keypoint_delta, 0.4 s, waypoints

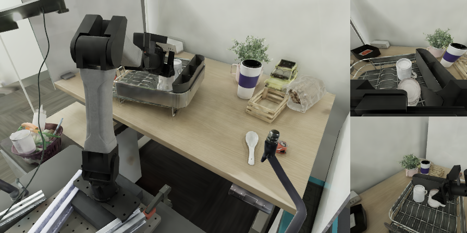R -36 445 886, 52 35 78, 84 -2 -55, 73. Camera 784, 1 61 79, 100 -1 0

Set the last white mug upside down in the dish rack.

R496482495495504501503503496
